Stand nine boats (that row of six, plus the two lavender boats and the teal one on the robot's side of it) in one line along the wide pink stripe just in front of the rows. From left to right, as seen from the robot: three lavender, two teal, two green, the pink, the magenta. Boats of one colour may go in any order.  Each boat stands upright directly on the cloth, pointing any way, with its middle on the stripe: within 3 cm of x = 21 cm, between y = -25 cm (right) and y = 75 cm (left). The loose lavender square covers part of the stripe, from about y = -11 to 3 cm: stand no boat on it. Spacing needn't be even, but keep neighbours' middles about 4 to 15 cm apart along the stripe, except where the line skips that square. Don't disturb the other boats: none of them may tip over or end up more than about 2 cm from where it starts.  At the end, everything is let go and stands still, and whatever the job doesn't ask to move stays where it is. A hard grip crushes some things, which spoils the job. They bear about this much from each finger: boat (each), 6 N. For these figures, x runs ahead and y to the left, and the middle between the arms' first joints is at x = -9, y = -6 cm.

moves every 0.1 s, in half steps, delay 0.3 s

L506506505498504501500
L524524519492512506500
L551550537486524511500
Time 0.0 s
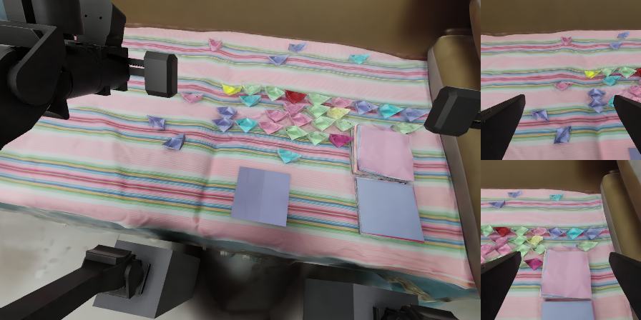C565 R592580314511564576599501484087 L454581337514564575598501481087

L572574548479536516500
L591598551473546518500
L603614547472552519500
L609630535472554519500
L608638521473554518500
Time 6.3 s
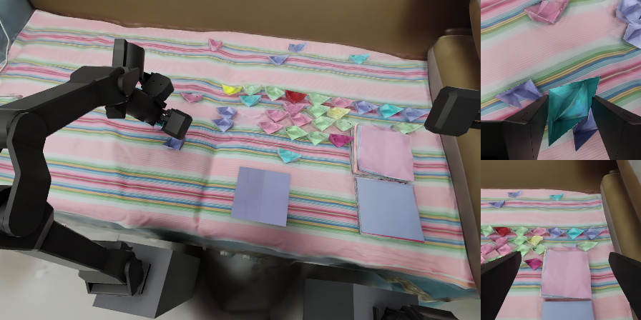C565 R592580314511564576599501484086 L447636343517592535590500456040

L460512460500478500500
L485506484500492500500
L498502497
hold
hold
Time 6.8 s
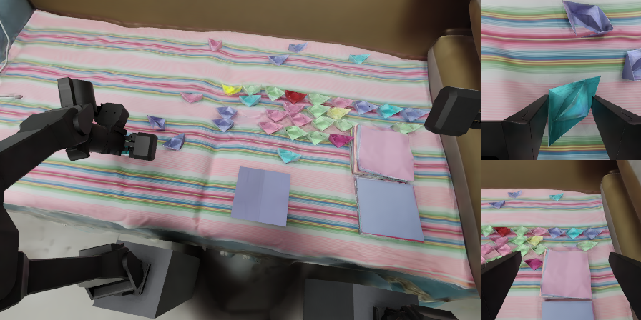C565 R592580314511564576599501484086 L427641327506592538599500484040

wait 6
L499512498
L500522500
L499524498
L498518501
L500520500
L502518499
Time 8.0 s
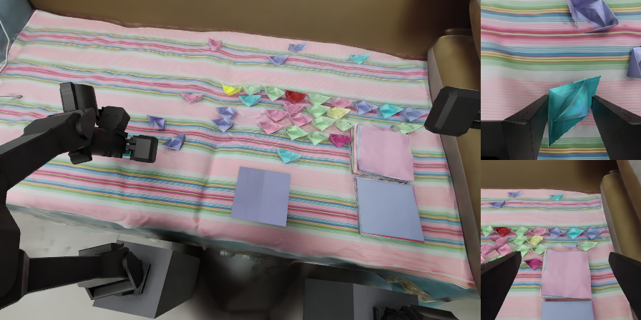C565 R592580314511564576599501484086 L427643327506592538599500485040

L500514500
L500506500500498500514
L500504500500498500514
L500502500500500500507
hold
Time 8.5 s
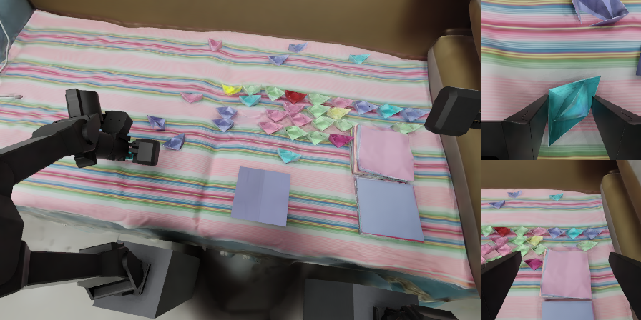C565 R592580314511564576599501484086 L427647327506592538599500485044

hold
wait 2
L499494498
L498490497
L500482493
L498474491
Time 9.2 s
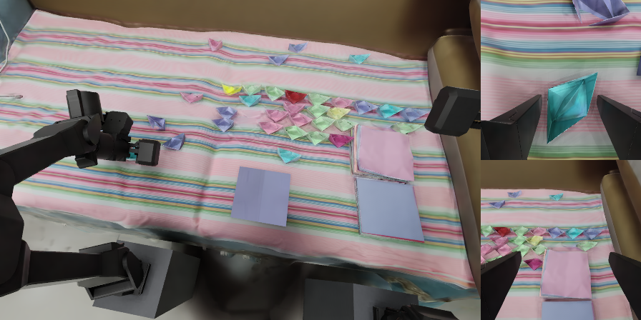C565 R592580314511564576599501484086 L427647327506592538599500485054

L499472488
L499472488
L499472488
L499470488
L499472488
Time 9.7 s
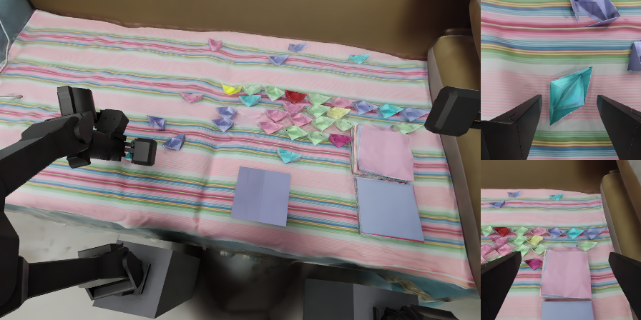C565 R592580314511564576599501484086 L427642325506592538599500486054

L499472488
L500482493
L500492497
hold
hold
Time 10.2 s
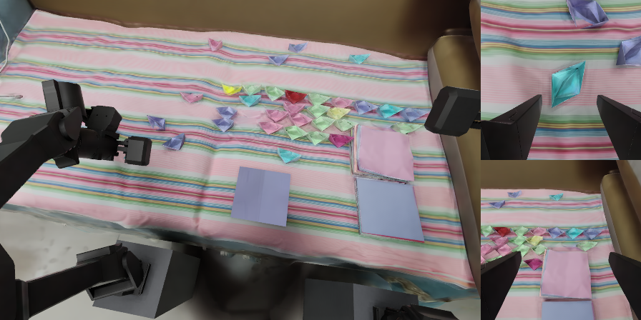C565 R592580314511564576599501484086 L426636322506592538599500486054

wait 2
L509498506498502501500
L535498523490508500500
L571498541483516500500
L599500548480522503500
L610504542479522506500
L602506528482518506500
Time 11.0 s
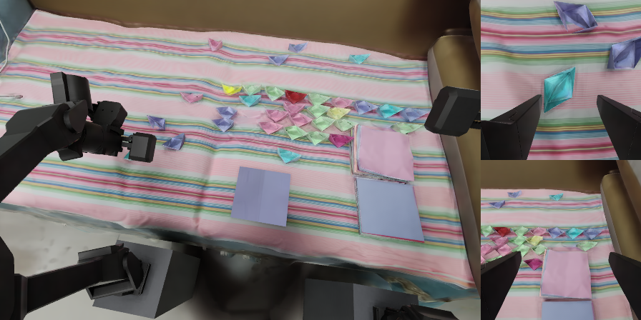C565 R592580314511564576599501484086 L431635325507594534598499481054

L569506515488512504500
L528504507495504504500
L504502502
hold
hold
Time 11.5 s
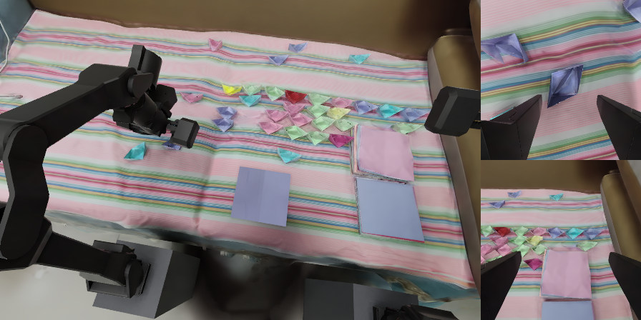C565 R592580314511564576599501484086 L453636332508598520594499467054

hold
L496512498500504500500
L493522500502506499500
L493524500500506497500
L497524502
L502526506
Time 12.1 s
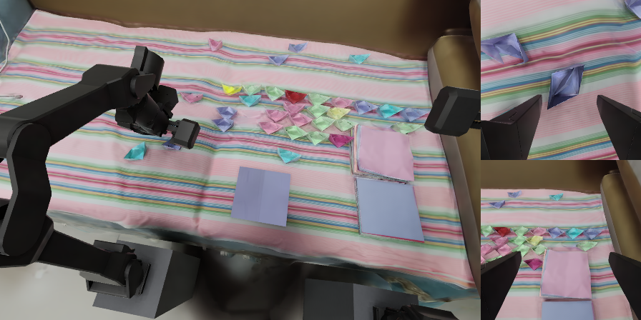C565 R592580314511564576599501484086 L452637332507598519594500466054

L505528506
L503528508
L502526506
L502522503
L502518503
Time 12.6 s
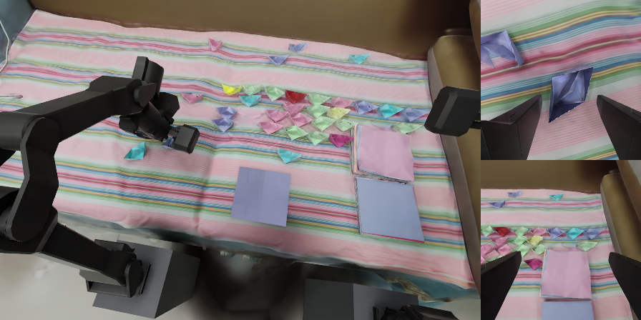C565 R592580314511564576599501484086 L452644333508598519593499464054

L501514502
L501508502
hold
L500498500
L500496500498500501490
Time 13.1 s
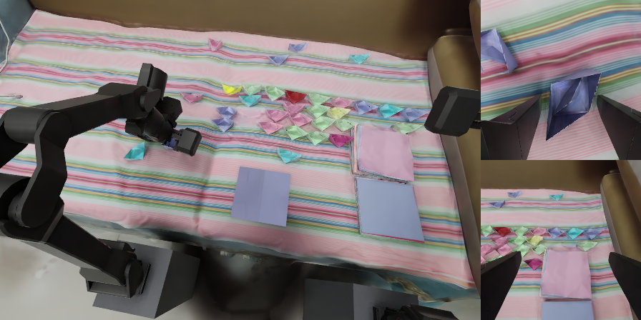C565 R592580314511564576599501484086 L452648334508598519593499464054

L501494502501500502490
L500496500501500502492
hold
L500494500
L500490500
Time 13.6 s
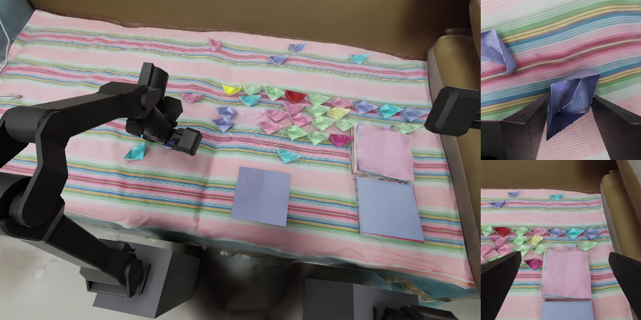C565 R592580314511564576599501484086 L453648334508598519593499463042

L501480502
L500474500
L500468500
L500468500
L500470500
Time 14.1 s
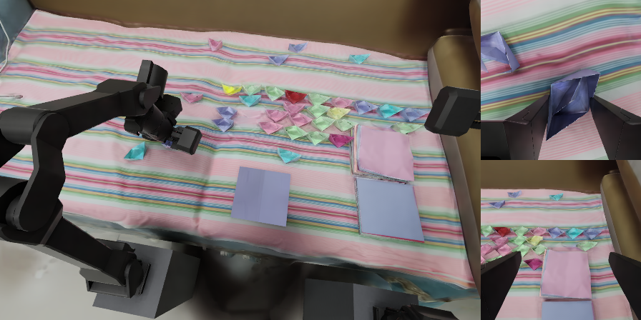C565 R592580314511564576599501484086 L453646334508598519593500464039

L500470500
L500468500
L500468500
L500478500
L500490500
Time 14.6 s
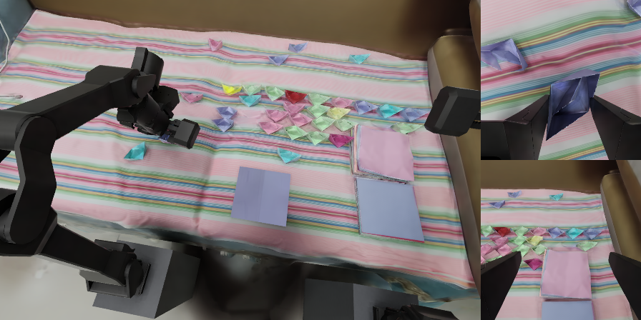C565 R592580314511564576599501484086 L453638334508598519593500464039

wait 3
L496500501500496500500
L484502502499486498500
L467502503497470500500
L450502503497454500500
L437504503497444500500
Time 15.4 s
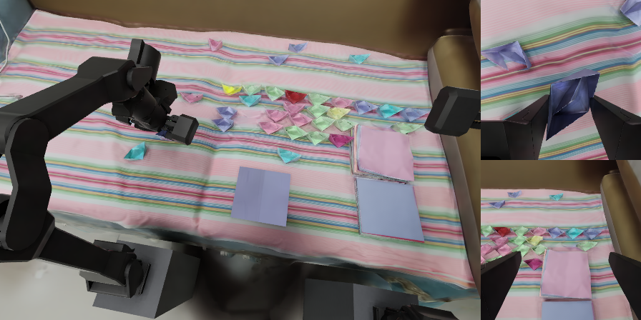C565 R592580314511564576599501484086 L452634334508598519594499465039

L427504500499436498500
L421506495499428498500
L417506490499424498500
L416502488500424500500
L418504484500428500500
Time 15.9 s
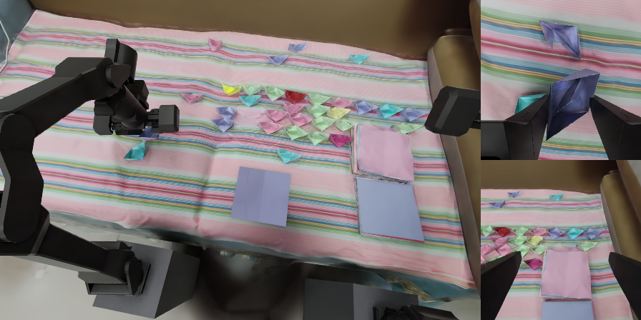C565 R592580314511564576599501484086 L437635334499598519600499510039

L426504481500432500500
L436502481501438502500
L447502483501448502500
L459502486503462500500
L476502491502478499500
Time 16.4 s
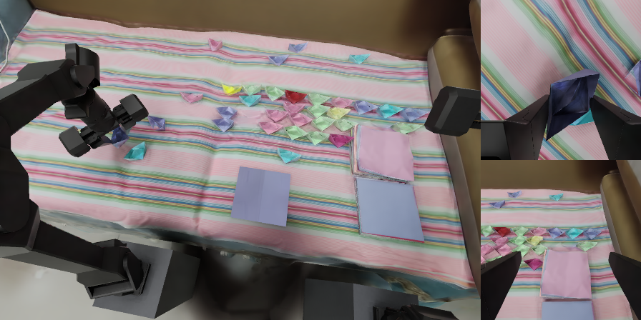C565 R592580314511564576599501484086 L418636330487598514574501567039

L492502496500492500500
L498500501
hold
hold
hold
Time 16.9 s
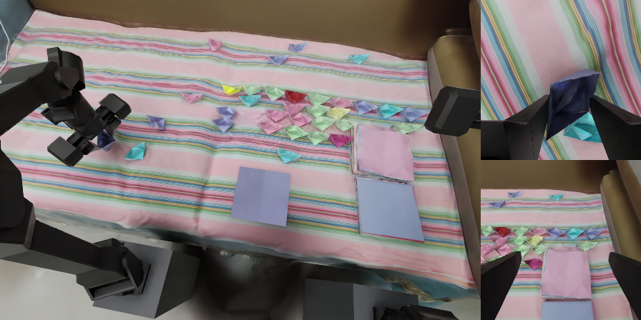C565 R592580314511564576599501484086 L411636328483598511557501582039

L500512500
L500524500
L500530500
L500530500
L500528500
L500524500
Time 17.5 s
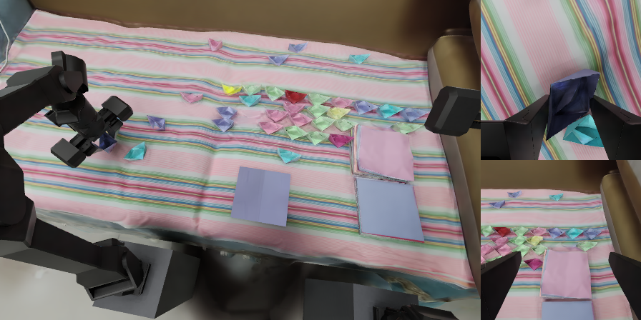C565 R592580314511564576599501484086 L411639328483598511557501582039

L500522500
L500518500
L500514500
L500508500500500500513
L500502500500500500513
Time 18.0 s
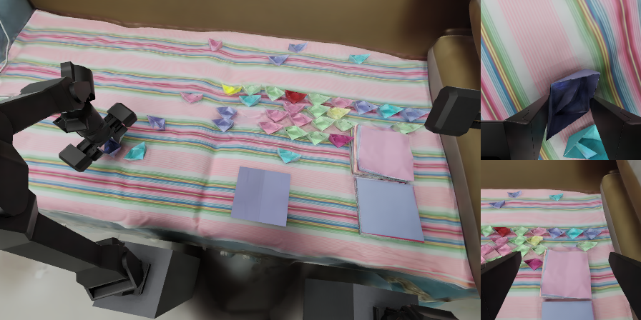C565 R592580314511564576599501484086 L411645328483598511557501582039

L500500500500500500506
hold
hold
hold
hold
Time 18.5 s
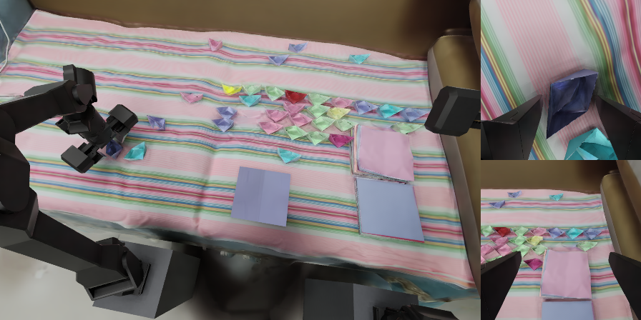C565 R592580314511564576599501484086 L411646328483598511557501582052

L502496499
L502490499
L503480498
L505474496
L505470494
L505468496
L505470496
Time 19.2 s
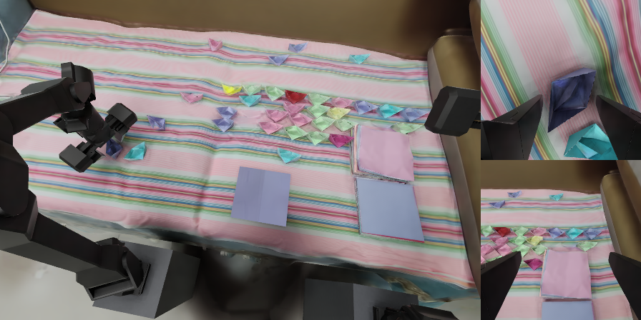C565 R592580314511564576599501484086 L411644328483598511557501582052

L506470495
L505470496
L505470496
L503480498
L502492499
